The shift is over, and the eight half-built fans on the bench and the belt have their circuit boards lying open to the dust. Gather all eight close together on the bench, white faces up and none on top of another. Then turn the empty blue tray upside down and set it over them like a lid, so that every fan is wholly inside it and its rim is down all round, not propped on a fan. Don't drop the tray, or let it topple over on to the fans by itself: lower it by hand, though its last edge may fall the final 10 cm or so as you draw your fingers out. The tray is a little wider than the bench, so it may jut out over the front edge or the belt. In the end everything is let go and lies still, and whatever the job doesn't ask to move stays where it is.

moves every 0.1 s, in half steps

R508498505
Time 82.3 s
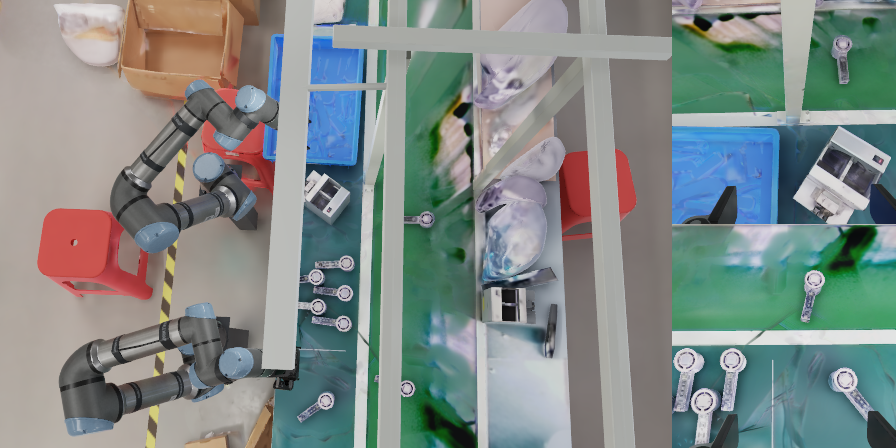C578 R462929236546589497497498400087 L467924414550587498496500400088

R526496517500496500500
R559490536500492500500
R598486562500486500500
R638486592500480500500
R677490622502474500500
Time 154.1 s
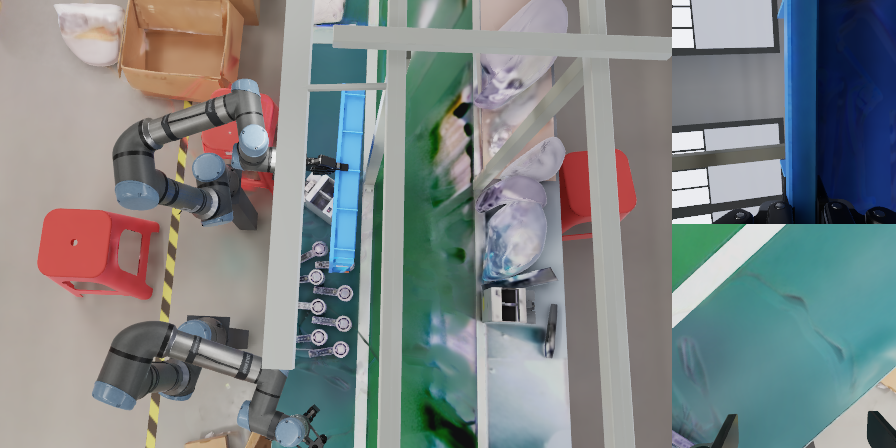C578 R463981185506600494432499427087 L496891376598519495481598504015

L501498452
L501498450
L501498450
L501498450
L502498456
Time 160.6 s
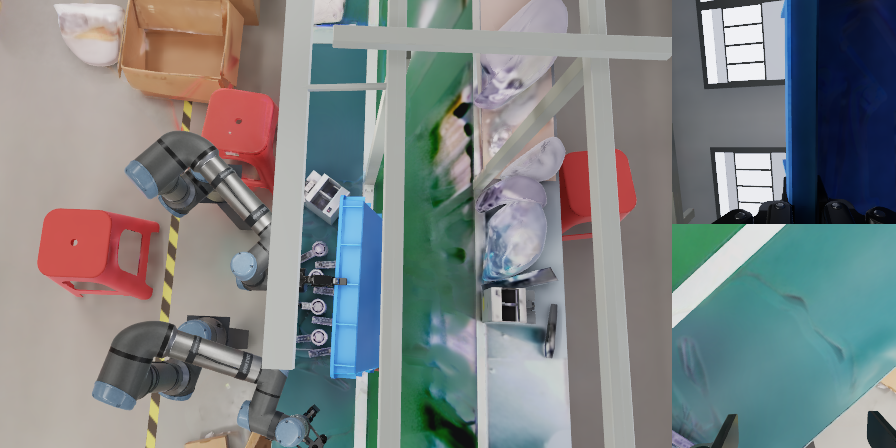C578 R463981185506600494432499427087 L497913295599484495517599503016

L500550480
L498550482499500494490
L498550482
L498540484
L497540486
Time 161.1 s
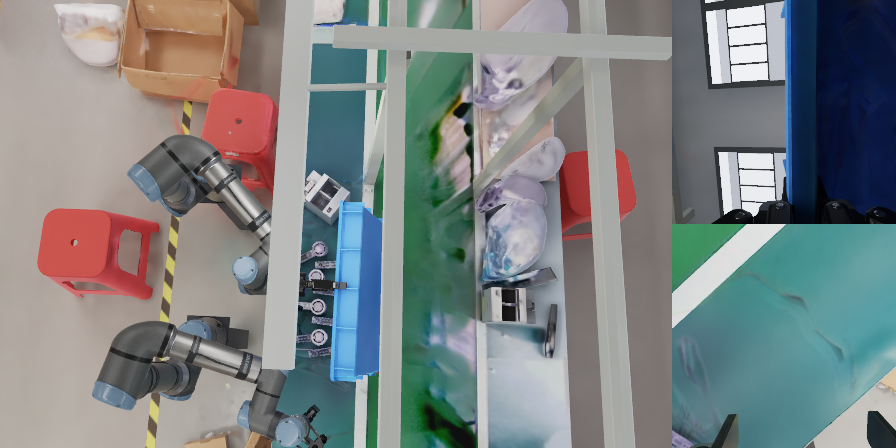C578 R463981185506600494432499427087 L497919293598481496519598503016

L497542488
L495544489500500498490
L495546491
L495544491
L495542491500500498490
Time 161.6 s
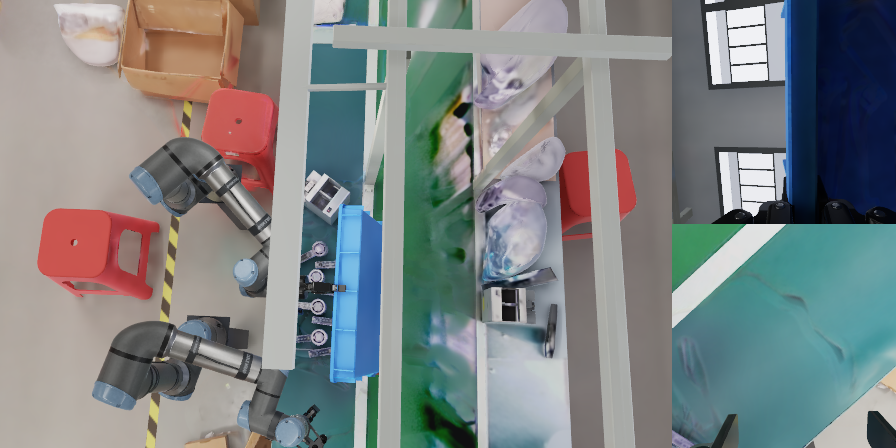C578 R463981185506600494432499427087 L496925291598480496520598503016

L495538491
L495534491
L497532494498502498490
L497528494
L496526496
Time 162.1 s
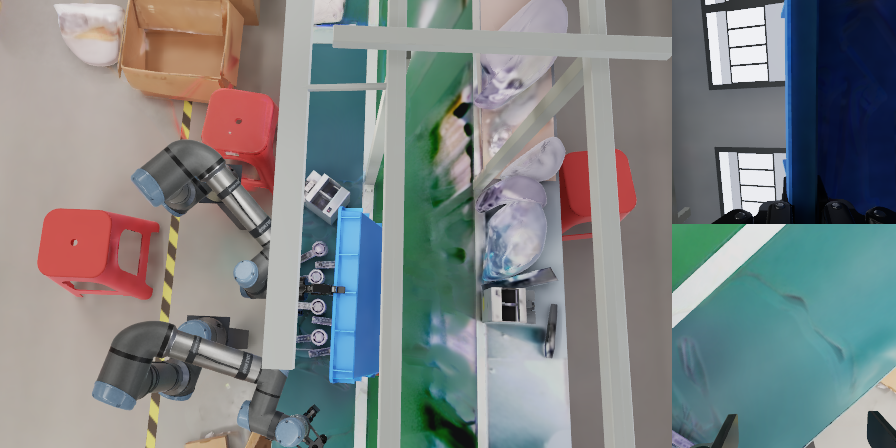C578 R463981185506600494432499427087 L496930290598479496521598503016

L496524496
L496522496
L496520496
L496518496
L496516496
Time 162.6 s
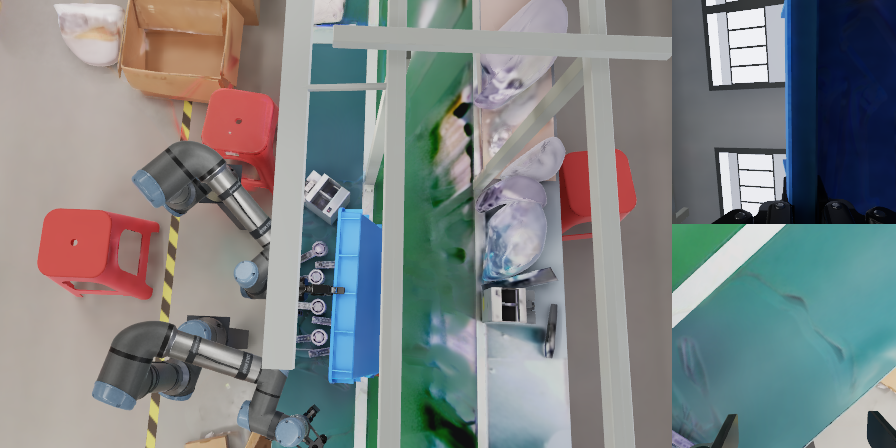C578 R463981185506600494432499427087 L496933290598479495521598503016

L496516496
L496514498
L498514498
L498512498
L498512498
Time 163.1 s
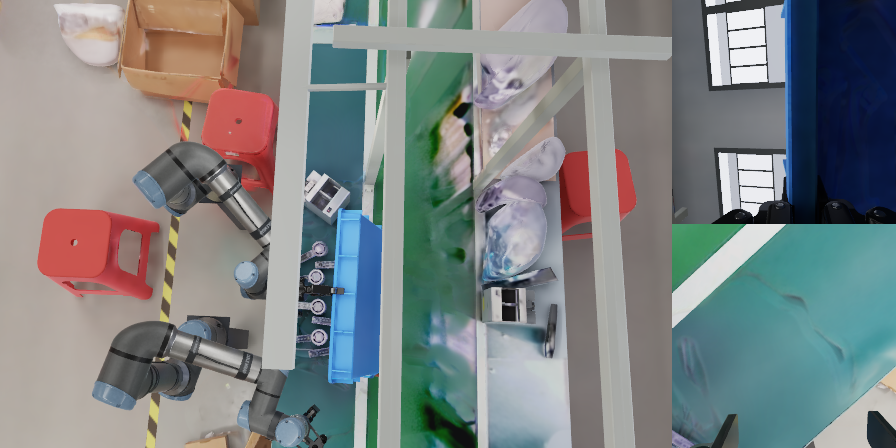C578 R463981185506600494432499427087 L495934290598479495521598503016

L498512498
L496512498
L496512498
L496512498
L496512498
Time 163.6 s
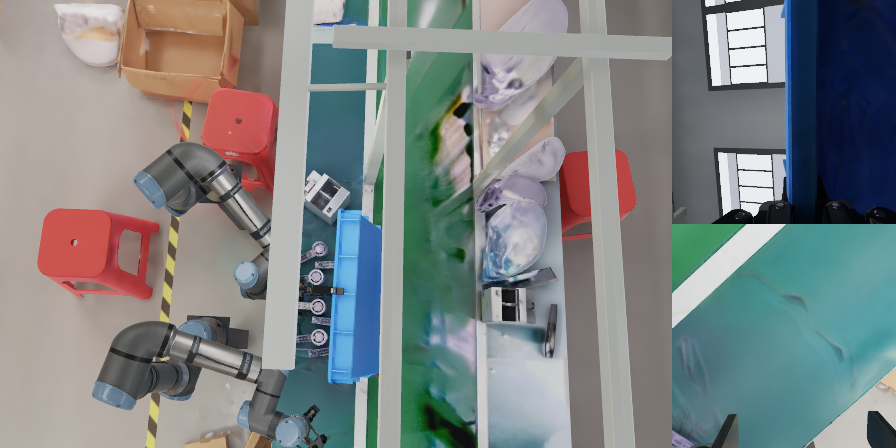C578 R463981185506600494432499427087 L495936290598479495521598503016

L498512498
L498512498
L498510498
L498508498
L498506498
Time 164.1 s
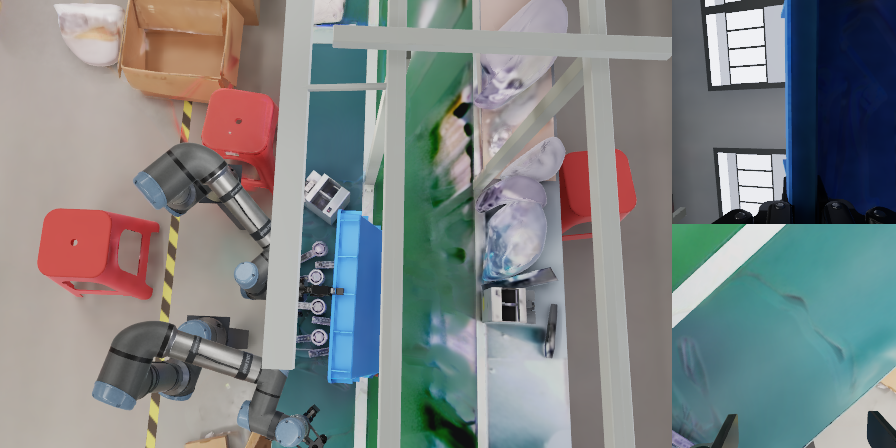C578 R463981185506600494432499427087 L495937290598479495521598502016

L498504498
L498504498
hold
hold
hold
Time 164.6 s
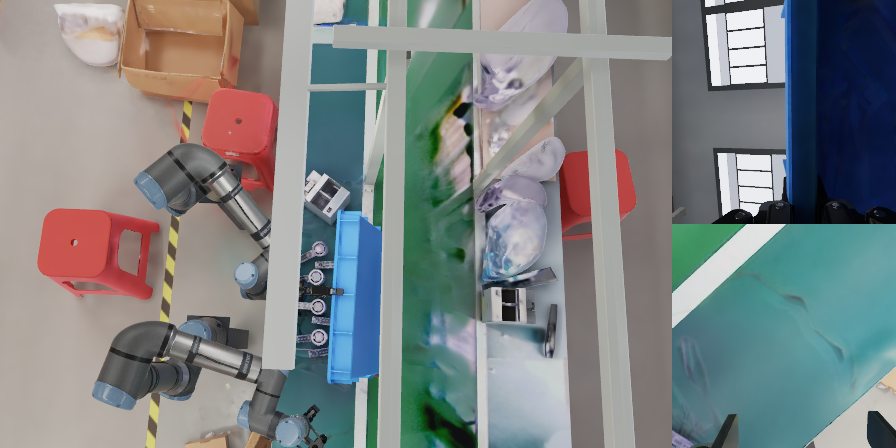C578 R463981185506600494432499427087 L495938290598479495521598502016

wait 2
L492506501500498496490
L484516500501498494490
L476524500501498490490
L472530499501498490490
L468530501501500488490
L464530500499500488490
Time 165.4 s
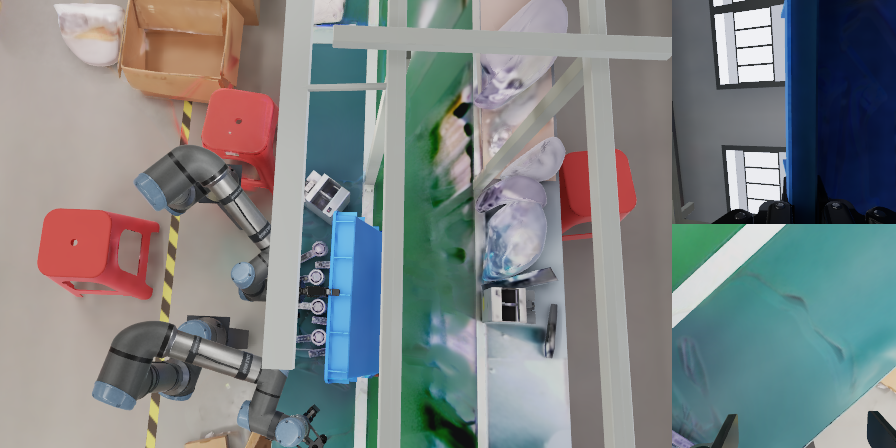C578 R463981185506600494432499427087 L491941289597474496526597503016

L462530502499500488490
L468524501499500490490
L468522503499500490490
L466522503501500490490
L464522502501500490490
